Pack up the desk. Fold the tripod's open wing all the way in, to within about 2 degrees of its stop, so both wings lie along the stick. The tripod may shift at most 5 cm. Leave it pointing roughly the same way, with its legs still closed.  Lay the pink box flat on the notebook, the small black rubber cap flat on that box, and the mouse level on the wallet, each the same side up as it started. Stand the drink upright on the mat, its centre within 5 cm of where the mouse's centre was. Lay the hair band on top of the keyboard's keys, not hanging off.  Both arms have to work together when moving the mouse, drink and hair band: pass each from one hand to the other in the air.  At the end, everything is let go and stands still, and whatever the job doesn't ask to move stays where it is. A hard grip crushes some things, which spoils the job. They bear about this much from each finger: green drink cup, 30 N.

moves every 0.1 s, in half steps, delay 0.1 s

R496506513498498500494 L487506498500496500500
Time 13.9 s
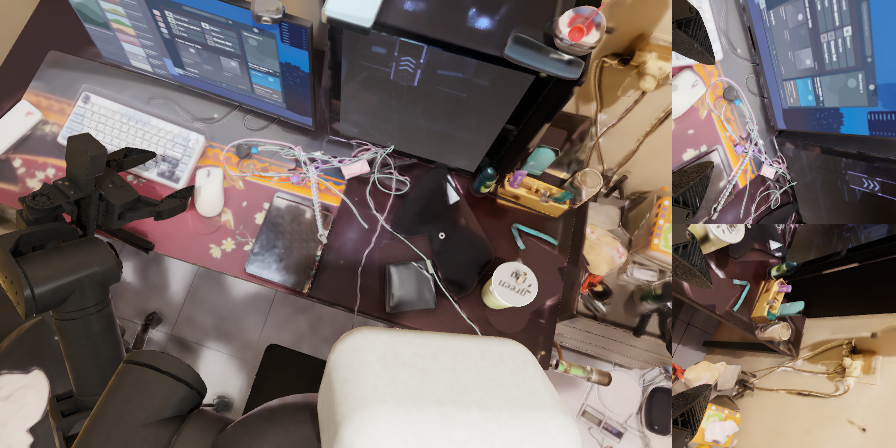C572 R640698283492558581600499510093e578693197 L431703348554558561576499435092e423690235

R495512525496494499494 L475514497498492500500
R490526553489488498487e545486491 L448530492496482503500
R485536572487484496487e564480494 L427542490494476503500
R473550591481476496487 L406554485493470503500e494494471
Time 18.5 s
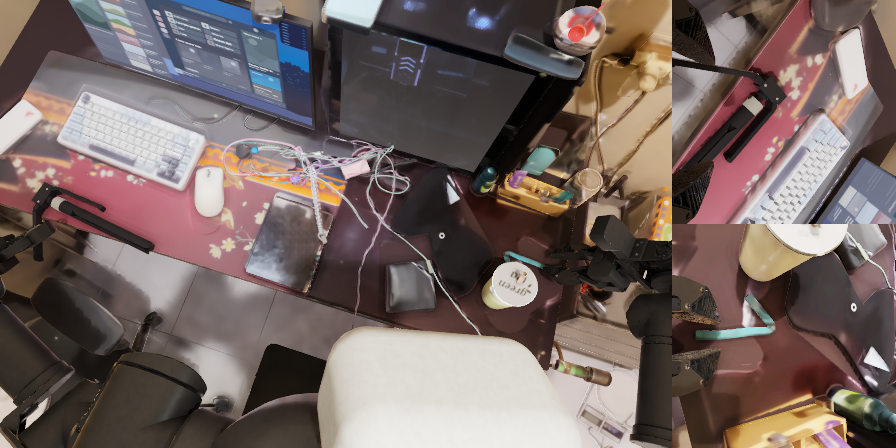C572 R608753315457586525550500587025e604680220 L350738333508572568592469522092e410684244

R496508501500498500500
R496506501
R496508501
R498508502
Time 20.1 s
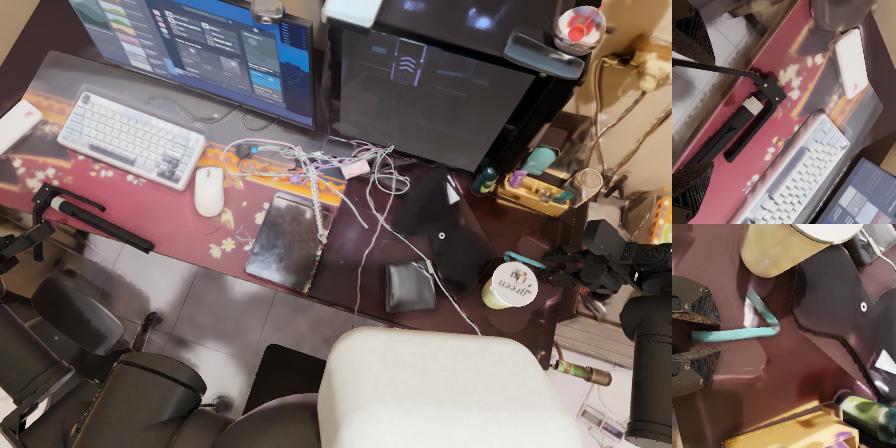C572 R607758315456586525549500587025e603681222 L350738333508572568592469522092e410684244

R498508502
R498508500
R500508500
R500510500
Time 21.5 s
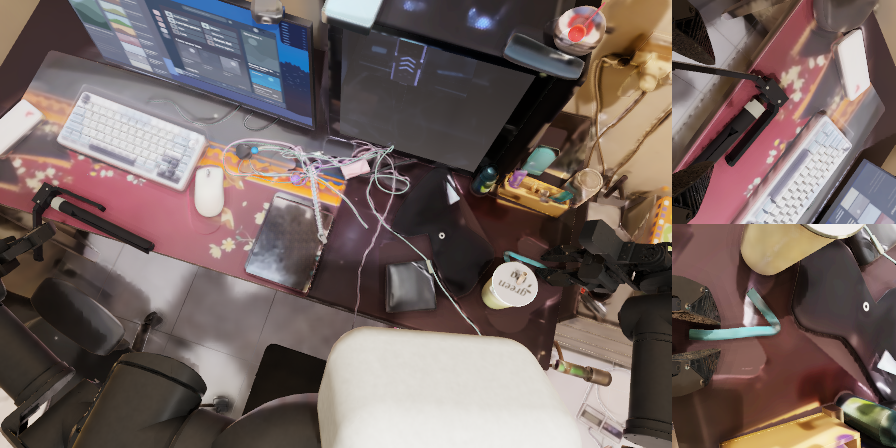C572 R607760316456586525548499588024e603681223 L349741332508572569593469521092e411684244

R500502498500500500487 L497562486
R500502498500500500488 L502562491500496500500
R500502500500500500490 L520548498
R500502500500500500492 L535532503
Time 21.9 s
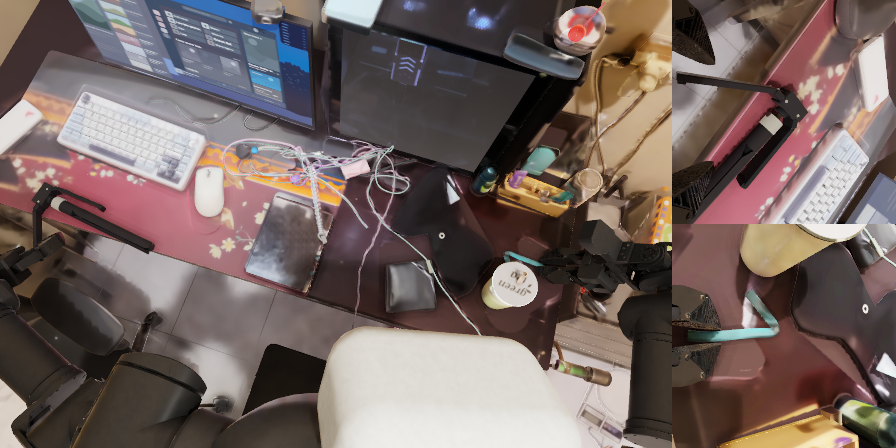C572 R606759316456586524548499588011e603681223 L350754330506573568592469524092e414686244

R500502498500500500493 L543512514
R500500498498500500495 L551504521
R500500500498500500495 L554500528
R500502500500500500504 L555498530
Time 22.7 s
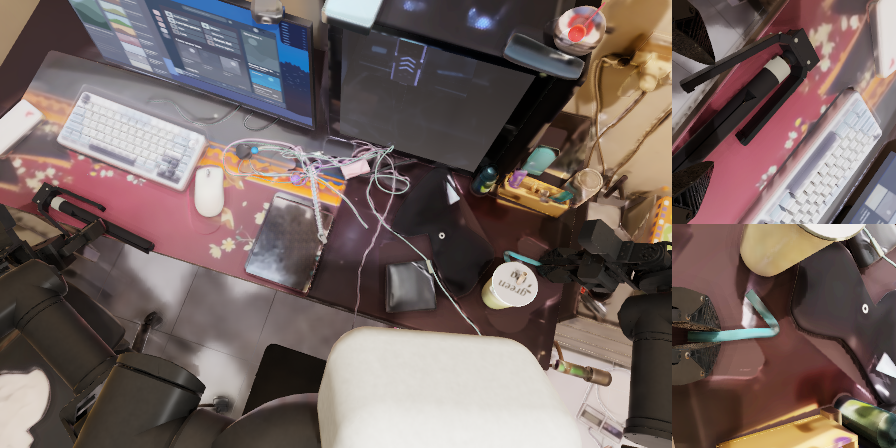C572 R606759316456586524547499588011e603680223 L367755339506573568592469524092e425691246

R500488498 L520498531
R502482500 L515498524e495498507
R504474501 L509502515e492496501
R502470502 L505502507
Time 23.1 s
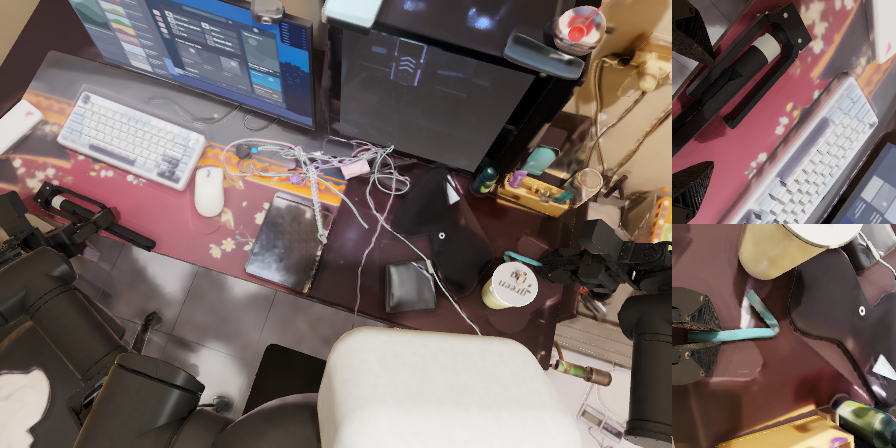C572 R606758315456586524547500588011e603681222 L371755345506572569592469524092e426691249

R503468506 L503502504
R501468506
R503466507 L501494496
R504464509 L500486490
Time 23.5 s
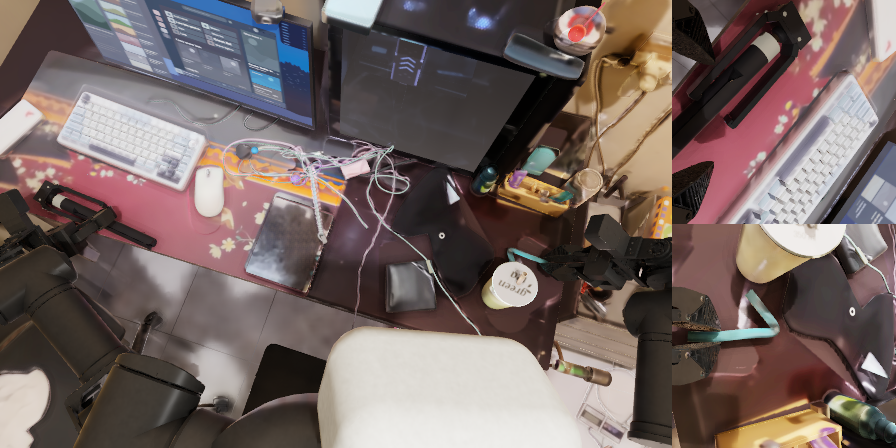C572 R606752316456587524547500588011e604680222 L371754345507572569592469524093e425691248

R504462511 L497460476
R505458513 L497440462
R505462513 L498424456
R504466511 L501422453e483494452
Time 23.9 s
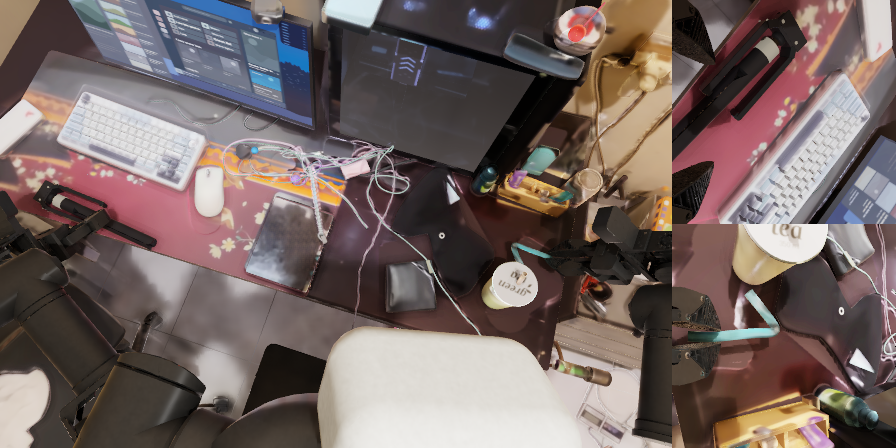C572 R607746317456587524548500588011e604680222 L372745340507572569592469523093e425691244

R504474509 L501440463e482492461
R503480507e516488501 L499458472
R503488506e514488499 L499480486
R503492504 L499494494
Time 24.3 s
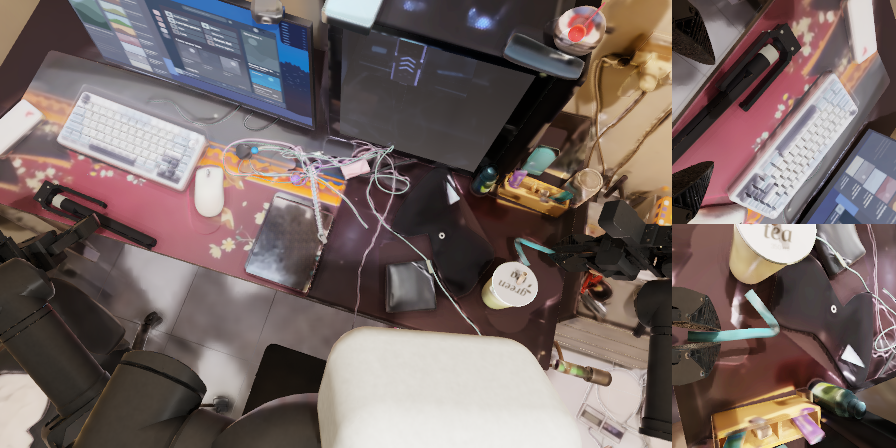C572 R607743318456586524548500588011e606678222 L373735334507572569592469523093e423690238

R499494504 L499502496
R499494504
R499494504
R501494504
R500496502
hold
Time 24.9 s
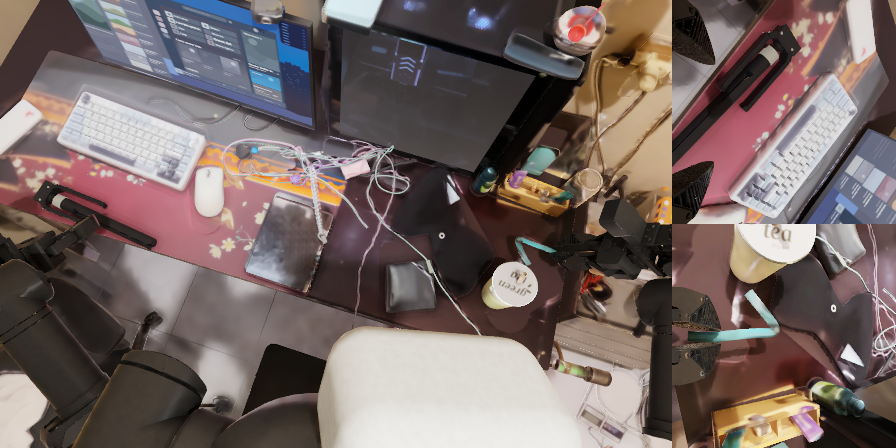C572 R607742318456586524548500588011e607678222 L372734333507573569592470523093e423690237

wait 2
R498492502 L513498504500506502494
R499484506 L528496507503510504494
R495470515 L560496513505520505487
R490460522 L585494516508526509487
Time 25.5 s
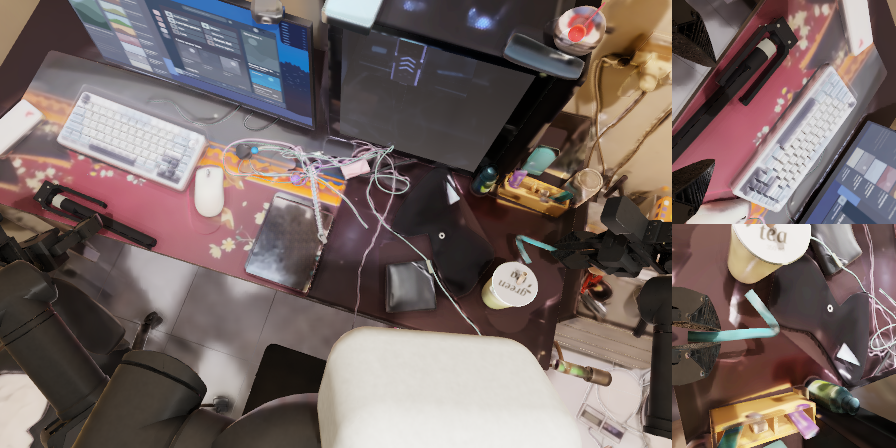C572 R607739319456586524548500588011e607677224 L378733335510571570594471516086e424691234

R482454532500496500500 L608492520510534512487
R473452538e512480530 L623490523512538512487
R465454543e510478533 L628490522510540512487
R464458544502496498500 L631490524511540514487e500490459
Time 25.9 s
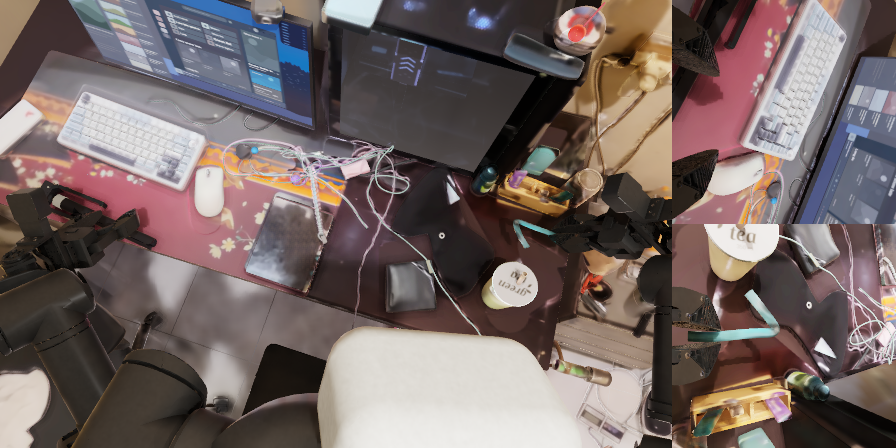C572 R602729326455586523547501588011e608675229 L400731339521566572597480490069e428691227

R454464537 L631490524513540514487e489488461
R450468528500496500500 L630492520511542514487
R447480510 L628492518511542514487
R444488496502496500500e503500493 L628490518511542514487
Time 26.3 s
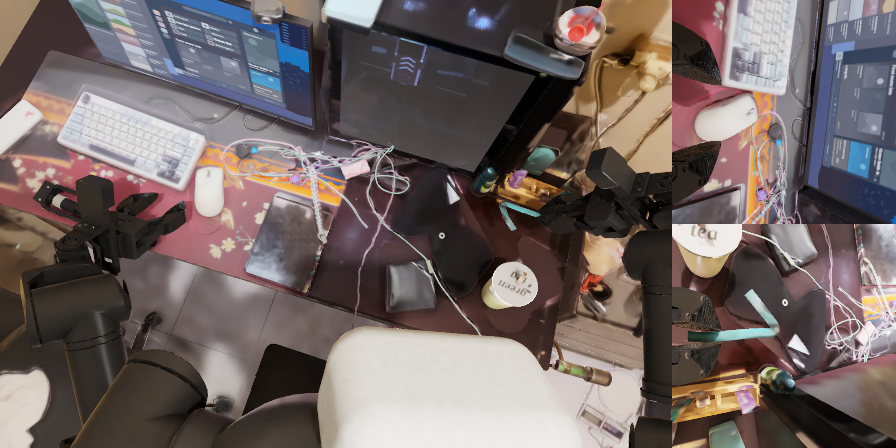C572 R593723332455586523545500589011e607674233 L426728344535563570592492461053e426689222

R437500477e508504478 L629490504508542511487e455482500
R438506465498496498500 L629488494506544509487e447478508
R434510462 L623492474502548510487
R434508464500496500500 L624490466500550508487
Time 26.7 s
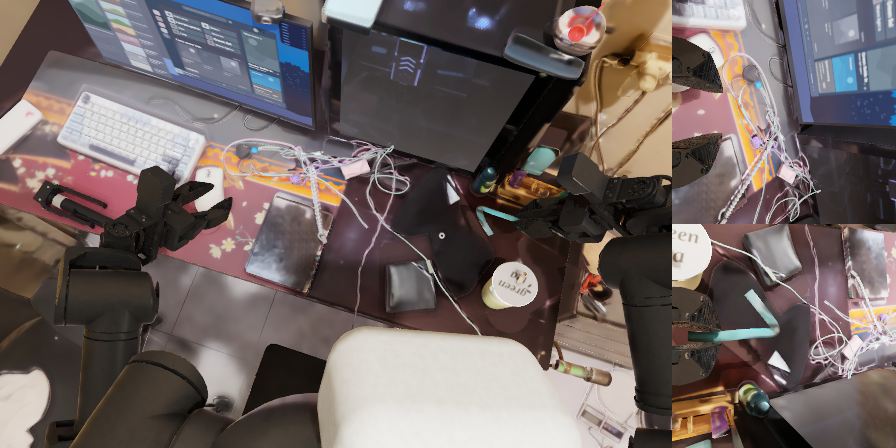C572 R581722327455586522544500590011e607675229 L451725344551562559576500435037e418686224

R434508464 L623490460498548509487
R434508464500496500500e497510476 L622488458498548509491
R432508462e500506480 L624486458499550506495
R436508461500496498500 L622486458499550506500
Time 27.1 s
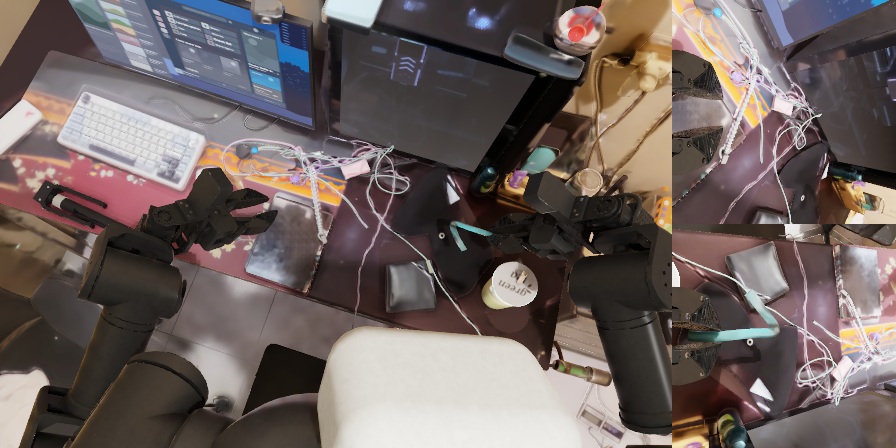C572 R568723320454586521542500591011e605678225 L475723335564566538549502413025e411683233

R434508464500494500500 L622488458497550507500
R434508466 L622486458499550506500
R432508472 L621486461500550508500
R426508477500496500500 L620488459500548508500
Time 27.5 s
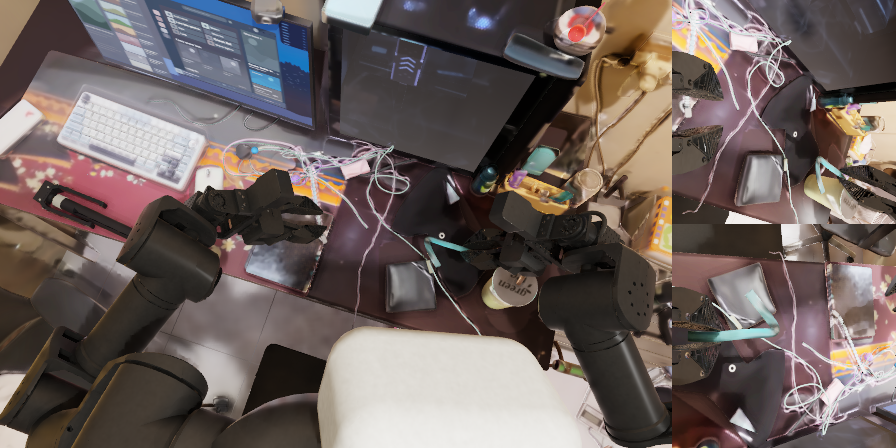C572 R557724314454586521540500592011e603680222 L497720327570569516520502402024e408682248

R435508488 L621488461499548506500
R442508495 L620488459497550507500
R460504502 L603490466500544508500
R472502501500496500500e494498513 L592490472501538506500
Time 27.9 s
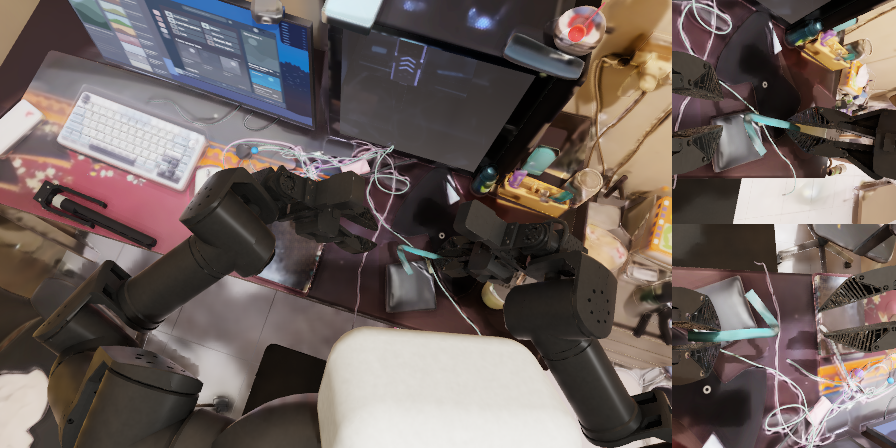C572 R545726312454586519539500592011e599683224 L520718319568573491486500401024e416681270

R488502502e504496509 L565494479501526504500e556500548
L544496487500516502500
L523500494500508502500
L508502500
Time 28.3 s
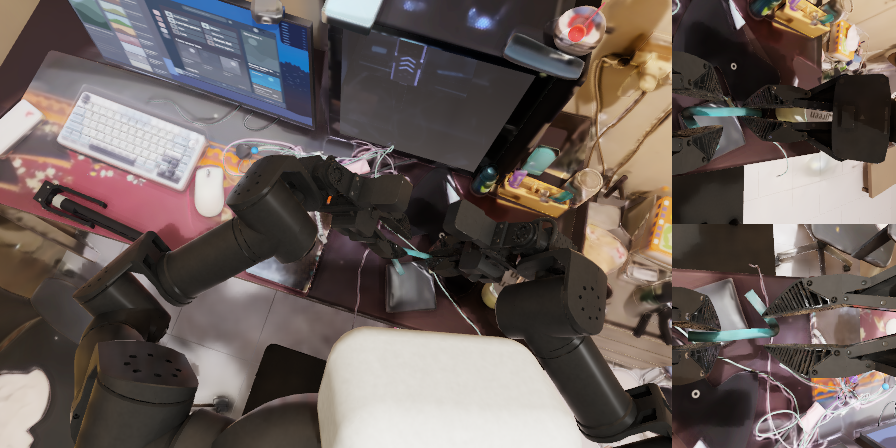C572 R542726312453586519537500593011e598683225 L532716315564574480470500405024e426680280

hold
hold
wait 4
L506510499
L511518496
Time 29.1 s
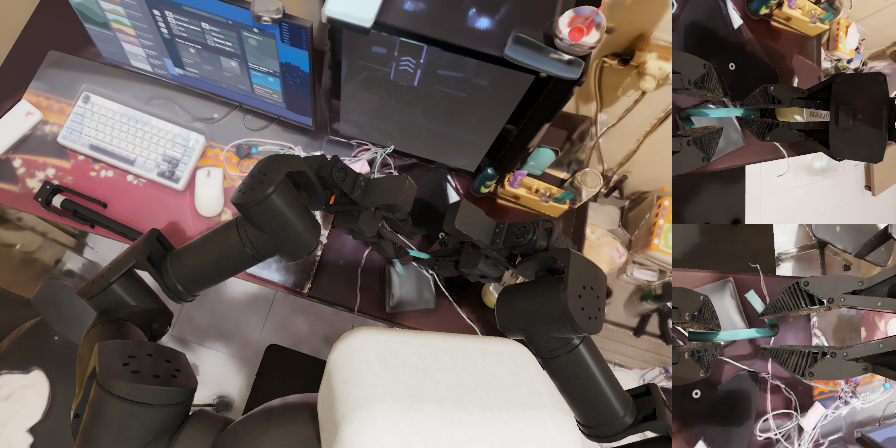C572 R542726312453586519537500593011e598683225 L533717315563575480469500405024e427680280

L515530493
L517540493498500498500
L513542491
L509538492
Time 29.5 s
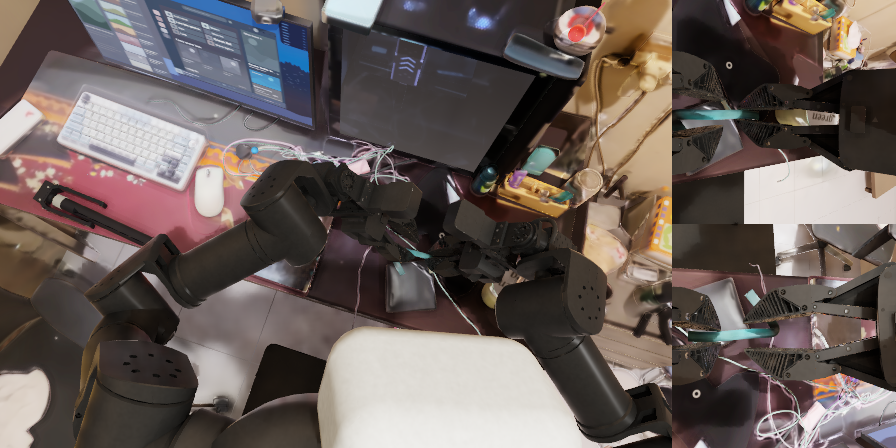C572 R542726312453586519537500593011e598683225 L536723315564574480469501405024e429682279

L505526495
L503516495
L502508498500500500494
L500504498500500500494
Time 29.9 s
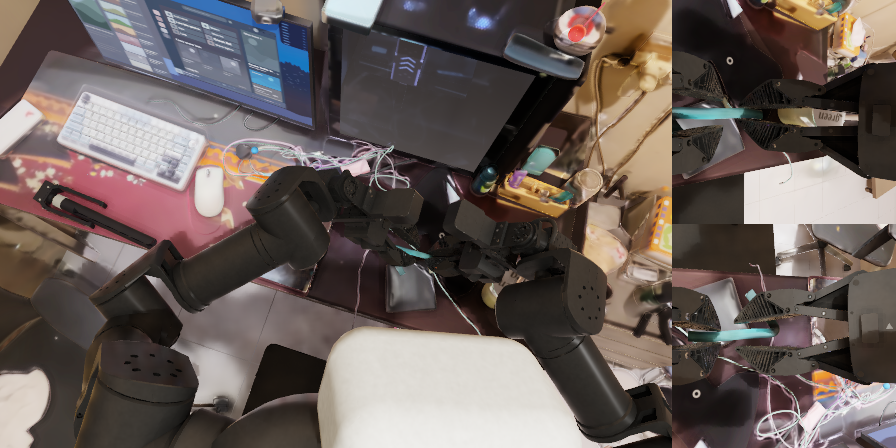C572 R542726312453586519537500593011e598683225 L537727314564574479469500405023e429683278

L500502498500500500487
L500502500500500500489
L500502500500500500490
L500502498500500500493
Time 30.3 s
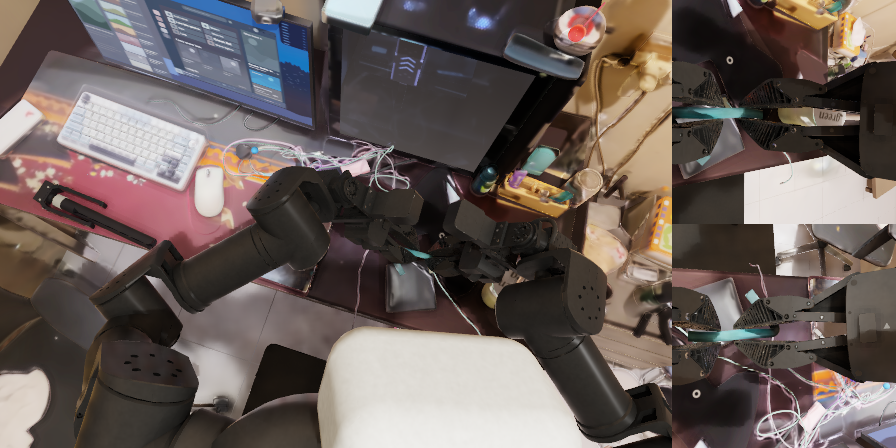C572 R542726312453586519537500593011e598683225 L537727314564574479469500405011e429683278

L500500498500500500494
L500500500500500500495
L500500500500500500495
L500500500500500500504
hold
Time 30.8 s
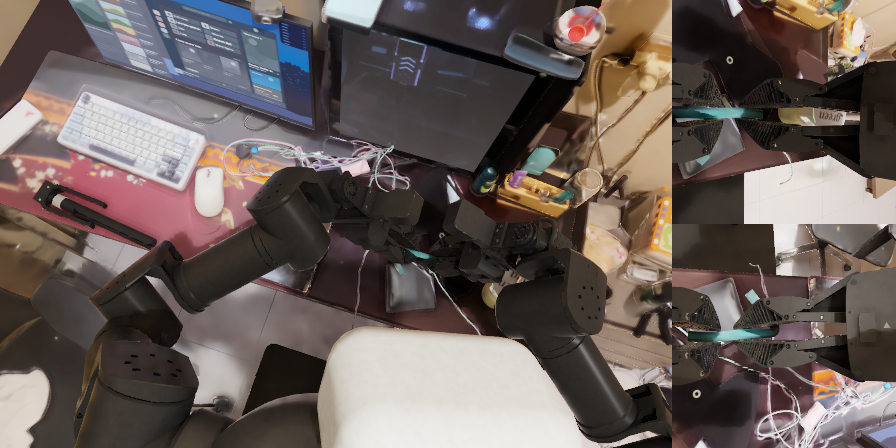C572 R542726312453586519537500593011e598683225 L537727314564574479469500405010e429683278

hold
hold
R500500500500500500517
R500500500500500500517
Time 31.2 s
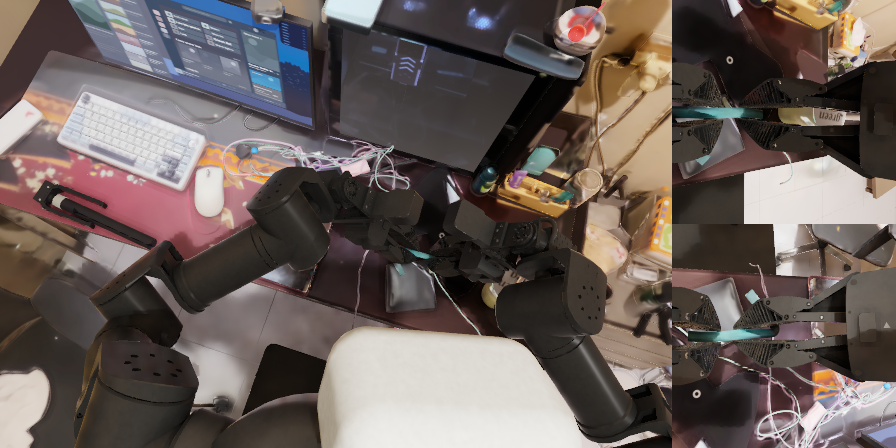C572 R542726312453586519537500593012e598683225 L537727314564574479469500405010e429683278

R500498500500500500514
R500498500500500500506
R502492500 L489500504
R506486499 L479500508
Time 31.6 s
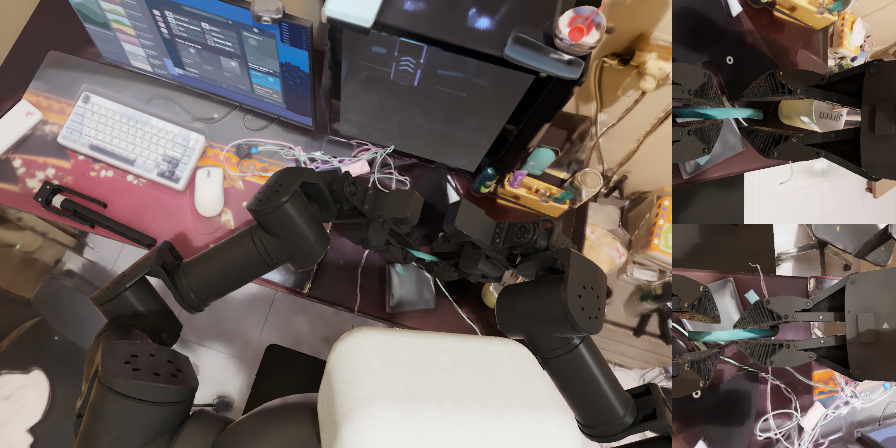C572 R542726312453586519537500593027e599682226 L537727314564574479469500405010e429683277

R511468496502498502500 L454500523500494500500
R517456493503498504500 L435498535500488500500
R519450494503494507540 L408498550500472500500
R517450495504492509540 L393498559500460500500
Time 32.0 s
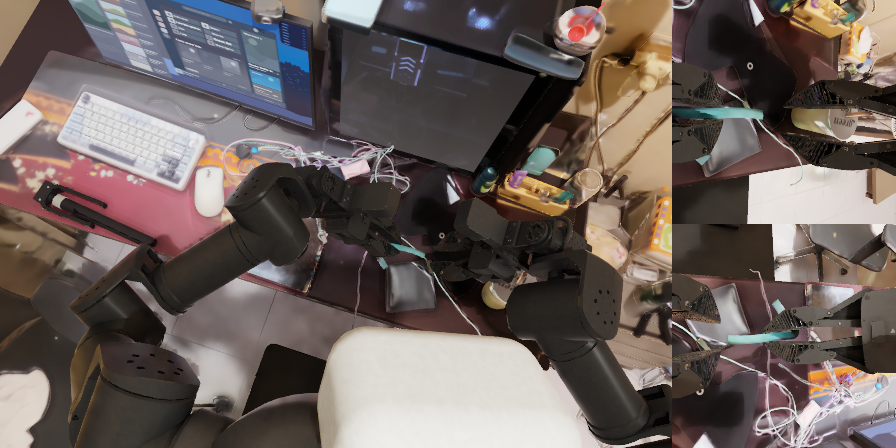C572 R544719310451585518535500594031e601681225 L527728318565574483475500403010e422682274

R515464495503494507540 L378502564500448502500
R509478494503494507531e524486489 L372502567500440500500
R503490495501496504519e521486494 L370504566500436500500
R506496501502500500510 L368508566500434500500e497522411
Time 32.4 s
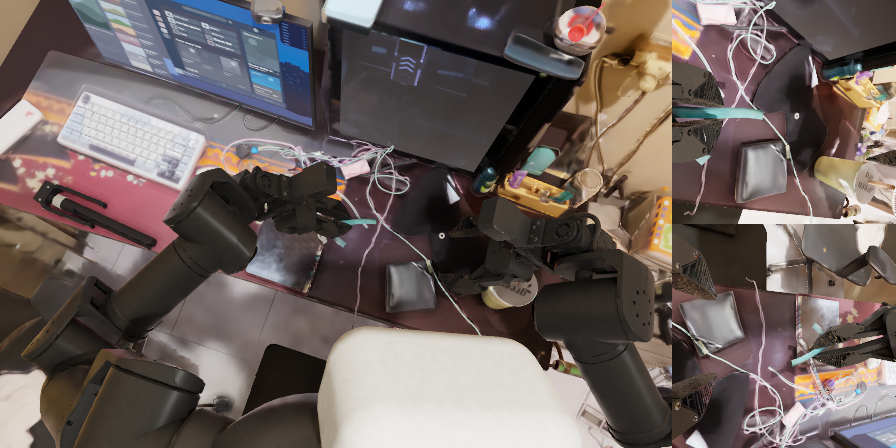C572 R546713309445582517531500595077e605679223 L503729331566574509513500401010e412682261

L372508563500436498500e515526418
L372510563500434498500
L370508566502434500500
Re511492502 L372506563502434500500
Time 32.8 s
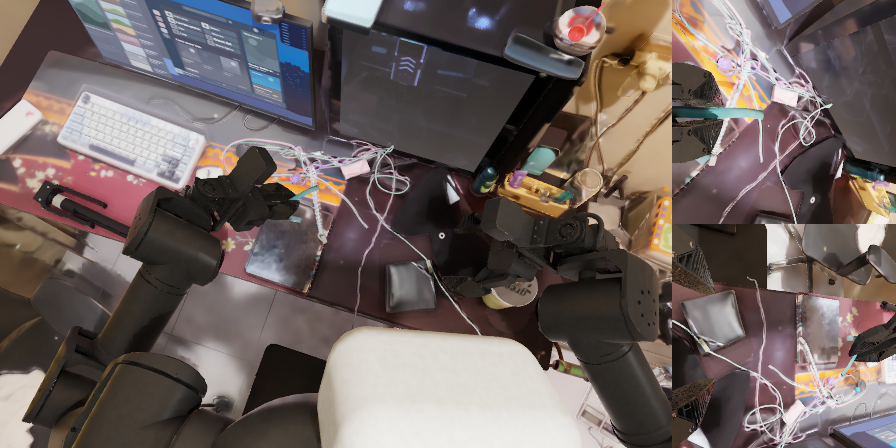C572 R546712309445582518531500595084e606678223 L473731346553574541561500421010e416687246

Re511490502 L370508564500434498500
L372508563500436498500
L370508566502436498500
L374506565502436498500
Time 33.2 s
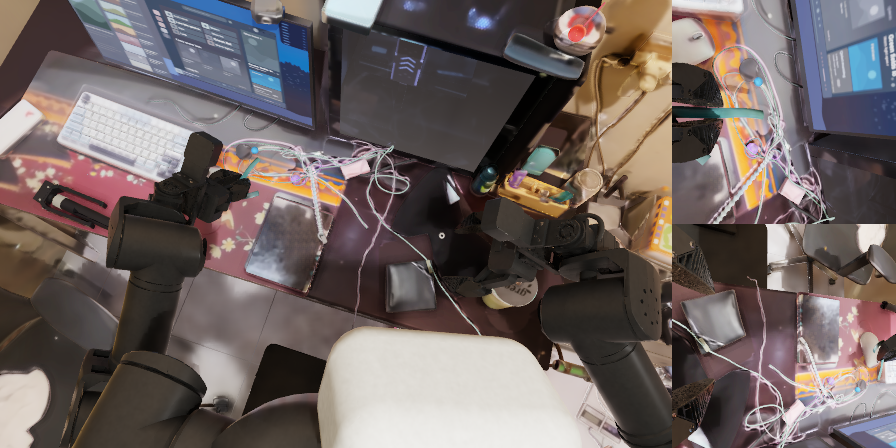C572 R546712309445582518531499595084e607677223 L450734357532575559588500452010e425691244

L374508565502434498500
L374506567502434498500
L375512562501436496500
L377514562501436496500
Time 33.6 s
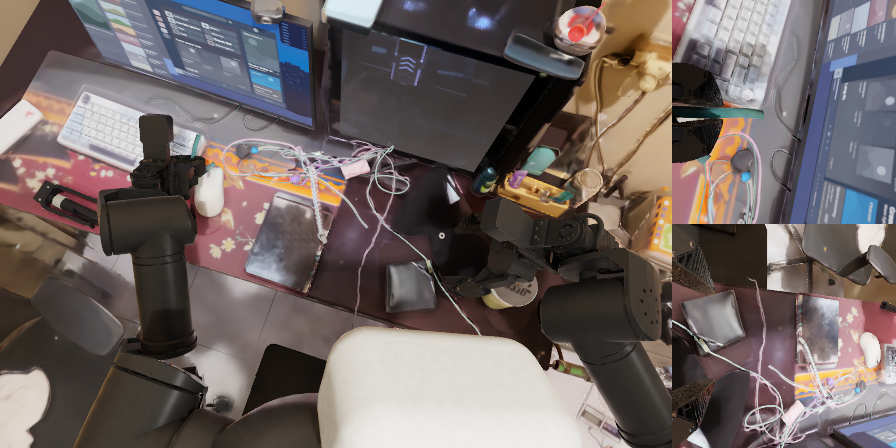C572 R546712309445582518531500595084e607677223 L423736370501574567600501497010e440694254

L381522559501436496500
L387524560501438496500
L409532546501448496500e522464583
L428536538501458496500e502468565
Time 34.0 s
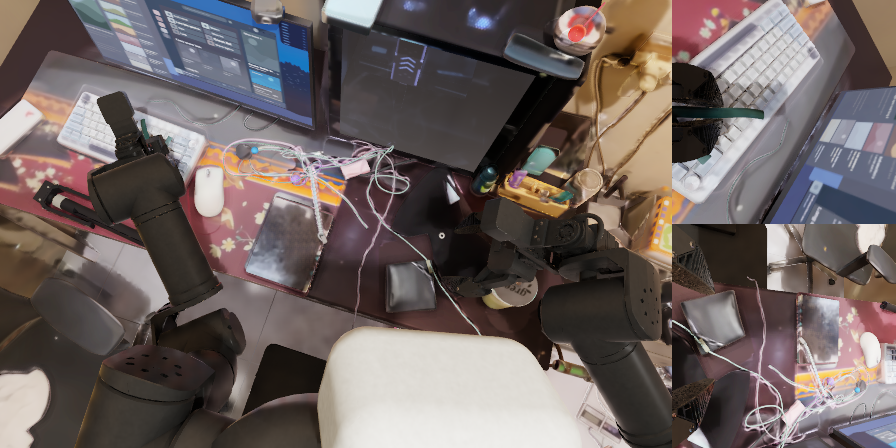C572 R546712309445582518531500595084e607677223 L398740382472573562591501541010e451690272

L451538520499476496500
L476530513501488496500
Re507492503 L491520504500494498500
Re507492503 L498514500
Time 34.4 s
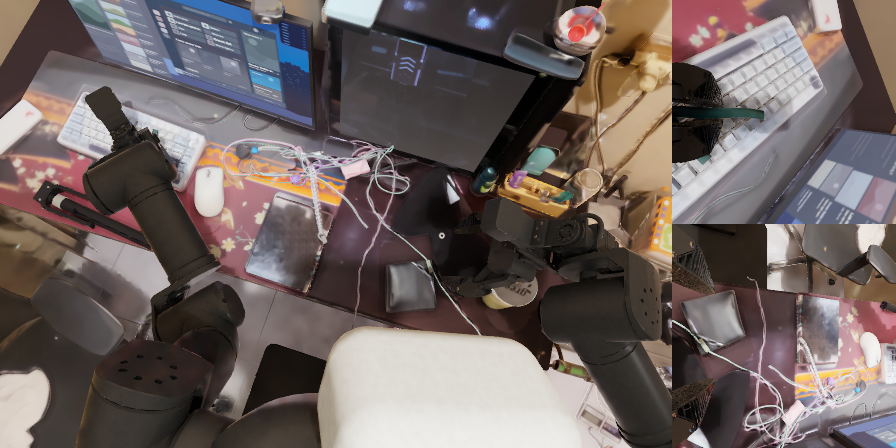C572 R546712309445582518531500595084e608677223 L390747385463574556584500555010e451686280

L498504502502498500517e482504491
L496502501500498500517e478506490
L493500497498500502514
L498496500500502500506
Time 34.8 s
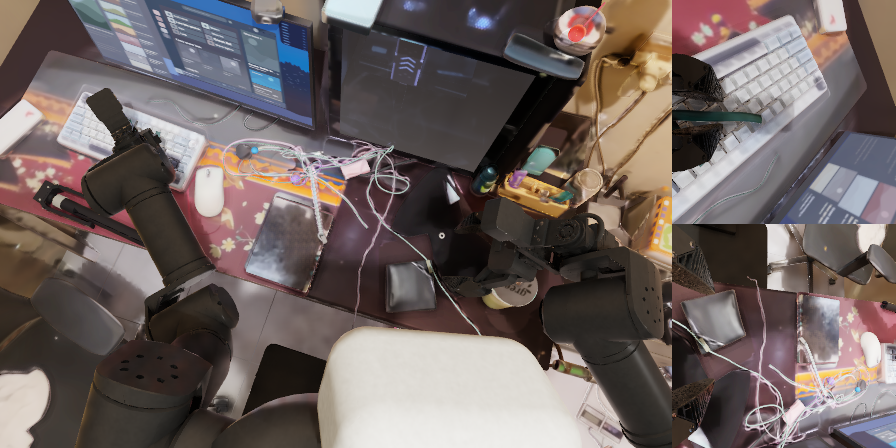C572 R546712309445582518531500595084e608676223 L389748386463574556583500556023e449686279

L502490500500504500500
L500480498500506500500
L510462488500512500500e471512475
L516448479500516500500e465516464
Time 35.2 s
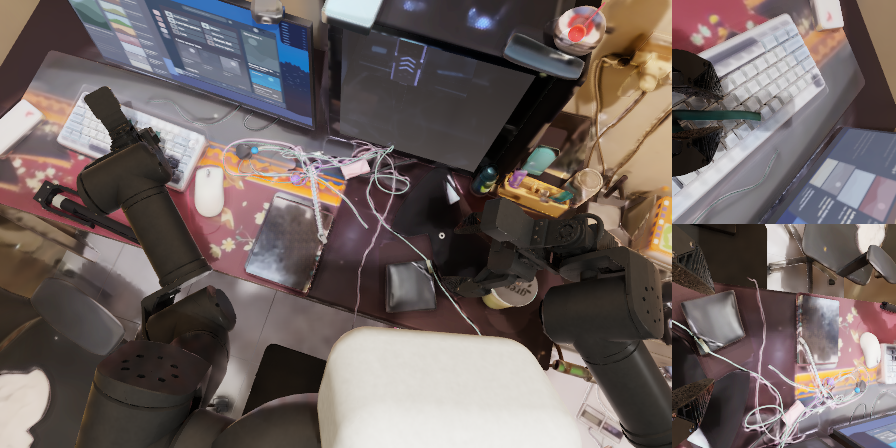C572 R546712309445582518531500595084e608676223 L391746385466575557585499553027e447687277

L533446457499522504540
L555448445498526502540
L580474428498528500540
L593492419500528500528
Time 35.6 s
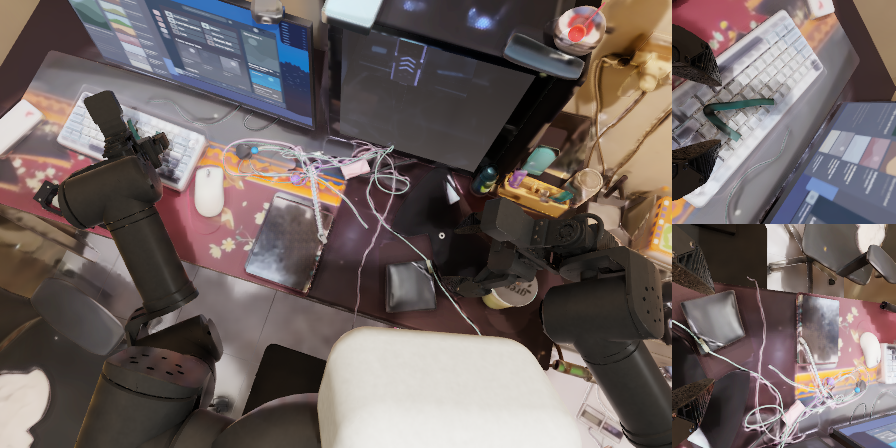C572 R546712309445582518531500595084e608676223 L401735374476575562593500536065e443692263

L605520411498528500517
L607532412498526500508
L601534422498524498500
L588530430498522498500e487500409
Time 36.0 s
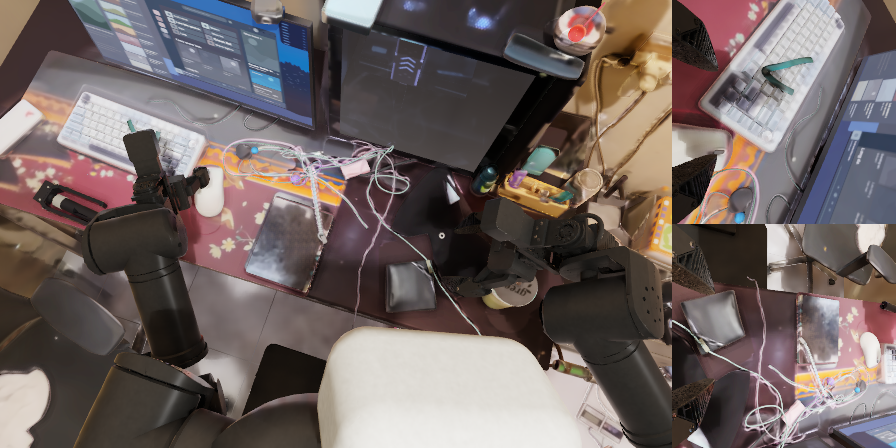C572 R546712309445582518531500595084e608676223 L419739359487576564598500521082e445696246

L560520452498516500500e475496435
L534518463496510503500
L518506486
L509502494
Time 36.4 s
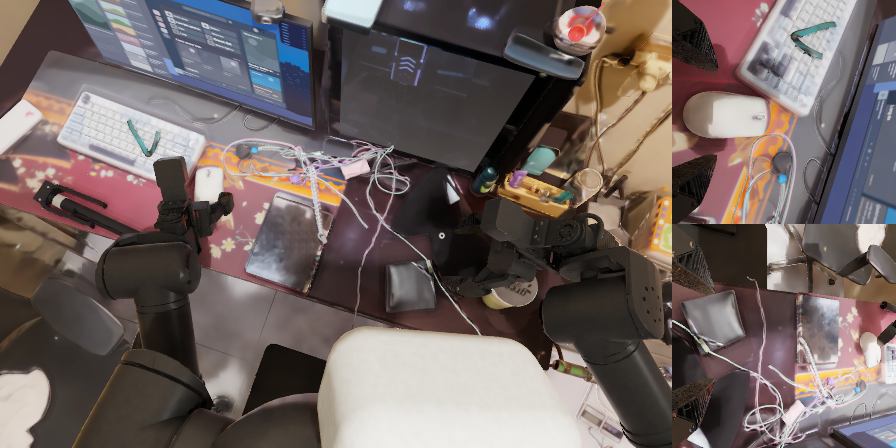C572 R546712309445582518531500595084e608676223 L431743350493577564599500511082e443695234

hold
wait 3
L501508506
L500518512500502498500
L499536518500504498500
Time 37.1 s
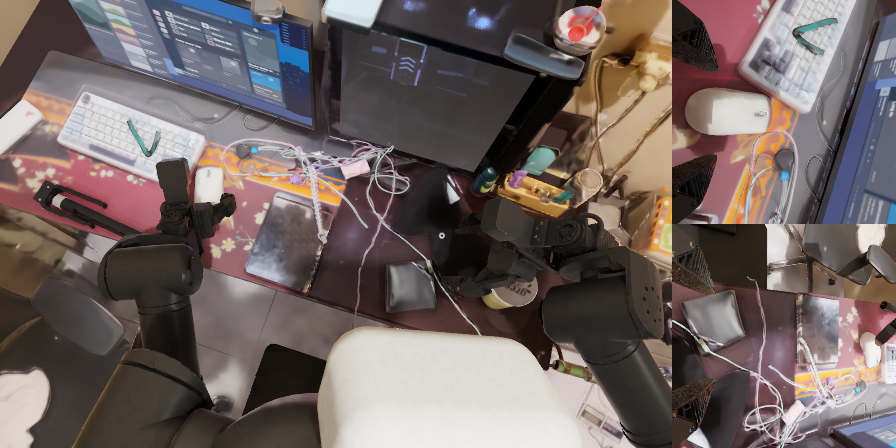C572 R546712309445582518531500595084e608676223 L431744351493576564599500510082e442695234

L496544523500504500500e458494506
L497552519e456492506
L490554512498504502500
L499544504
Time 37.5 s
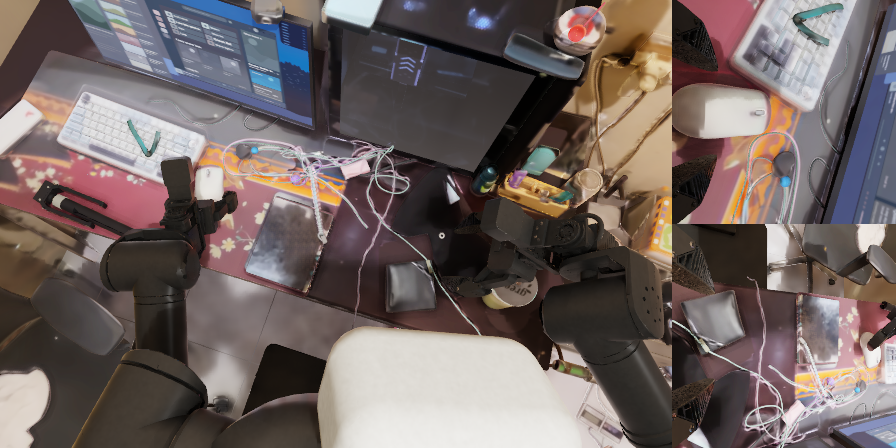C572 R546712309445582518531500595084e608676223 L431752355495576565600499508082e436695235

L500534498
L500520498
L500514498e471492499
L498506500500500500494e471492499
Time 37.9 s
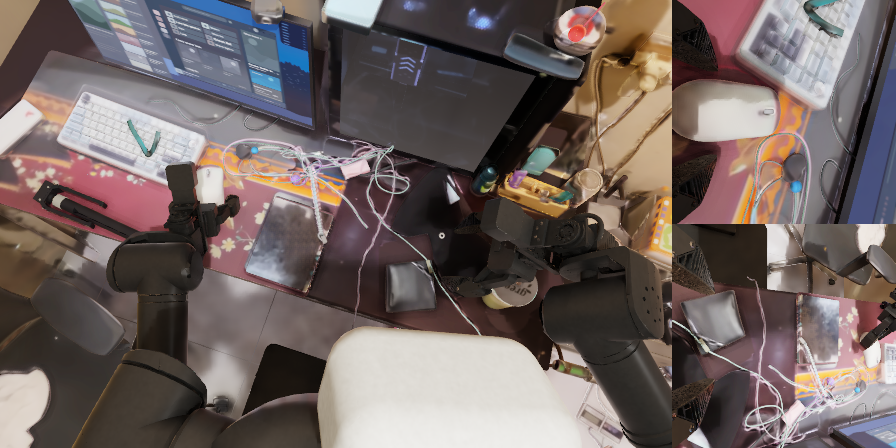C572 R546712309445582518531500595084e608676223 L431758356496576565600498508082e434694236

L493506497498500502494
L500504498500500500487
L502502500500500500487
L502502498498500500487
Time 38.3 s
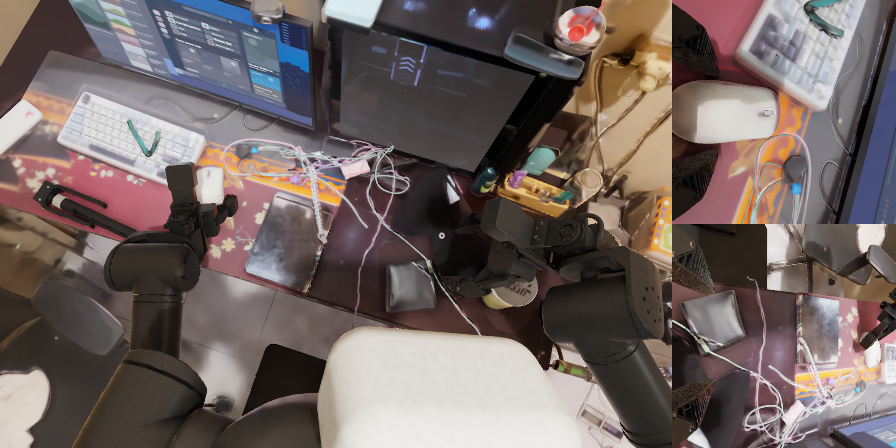C572 R546712309445582518531500595084e608676223 L430758356496576565600499508073e432693235

L502502498498500500487
L500498502502500500487
L500498502502500500487
L500502498498500500487
